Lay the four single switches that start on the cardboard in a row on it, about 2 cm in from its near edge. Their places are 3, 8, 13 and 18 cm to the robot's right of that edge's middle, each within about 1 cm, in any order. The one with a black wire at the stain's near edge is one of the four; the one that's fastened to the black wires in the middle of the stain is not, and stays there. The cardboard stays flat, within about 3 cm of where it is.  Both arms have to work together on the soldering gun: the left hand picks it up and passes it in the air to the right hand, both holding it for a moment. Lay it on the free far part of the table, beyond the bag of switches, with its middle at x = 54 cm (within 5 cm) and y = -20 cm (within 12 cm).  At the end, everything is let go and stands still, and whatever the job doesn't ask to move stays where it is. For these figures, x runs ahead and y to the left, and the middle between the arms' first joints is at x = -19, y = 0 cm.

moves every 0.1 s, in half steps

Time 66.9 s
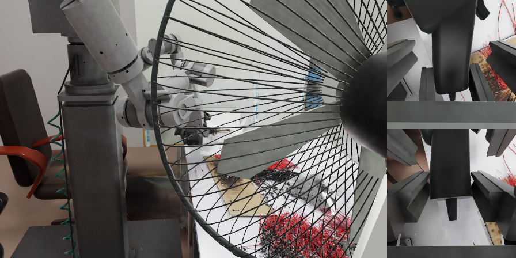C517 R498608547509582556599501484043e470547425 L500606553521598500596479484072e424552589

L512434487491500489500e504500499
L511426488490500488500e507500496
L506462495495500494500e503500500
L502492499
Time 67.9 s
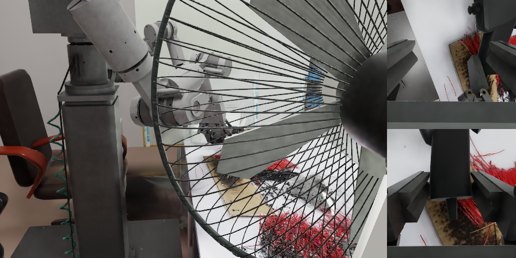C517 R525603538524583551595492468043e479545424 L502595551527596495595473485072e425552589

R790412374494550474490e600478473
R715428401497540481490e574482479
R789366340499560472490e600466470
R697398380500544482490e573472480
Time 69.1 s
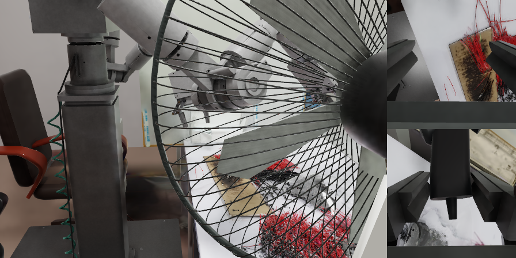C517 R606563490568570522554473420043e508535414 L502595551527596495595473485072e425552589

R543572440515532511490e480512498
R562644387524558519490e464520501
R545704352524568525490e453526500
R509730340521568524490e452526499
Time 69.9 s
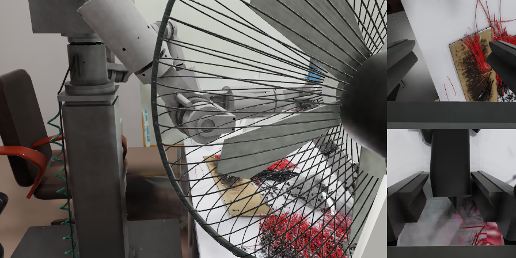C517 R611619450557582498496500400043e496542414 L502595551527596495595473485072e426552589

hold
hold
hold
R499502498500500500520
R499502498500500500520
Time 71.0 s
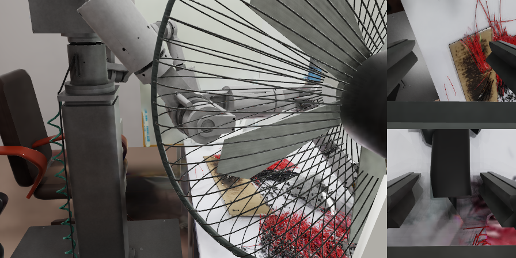C517 R611618449557582498497500400061e496542414 L502595551527596495595473485072e426552589

R500420500
R486404502501502502513
R472396501501500502513
R483440501500500500511
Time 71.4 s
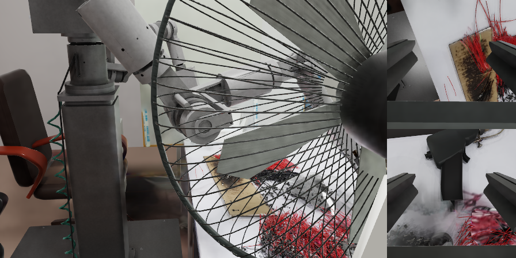C517 R609597450558581499497500400071e495542415 L502595551527596495595473485072e426552589

R493488501
Re502502490
Re504502489
hold
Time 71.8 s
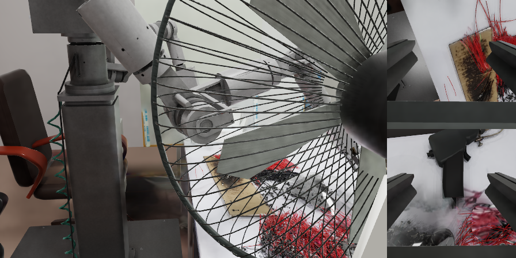C517 R608597451557582499497500400072e495542415 L502595551527596495595473485072e426552589

hold
hold
hold
hold
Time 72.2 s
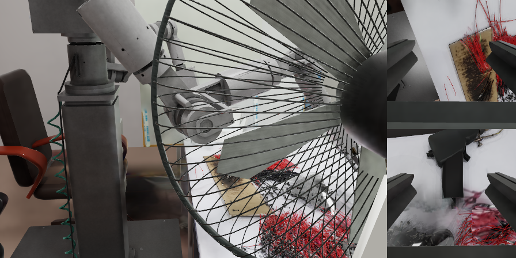C517 R608597451557582498497500400072e495542415 L502595551527596495595473485072e426552589

hold
hold
hold
hold
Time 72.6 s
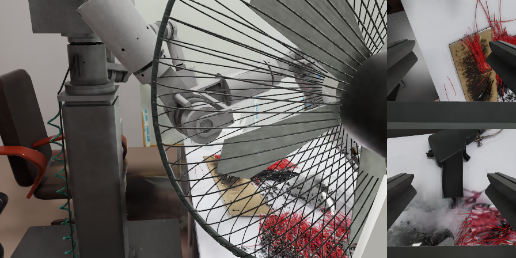C517 R608597451557582498497500400072e495542415 L502595551527596495595473485072e426552589

hold
hold
hold
hold
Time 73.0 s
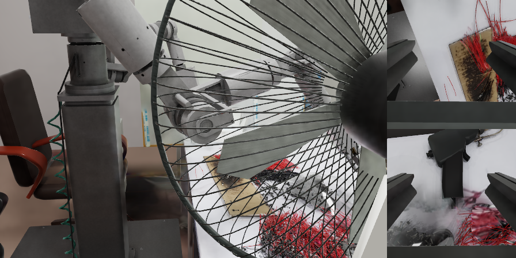C517 R608597451557582498497500400072e495542415 L502595551527596495595473485072e426552589

done
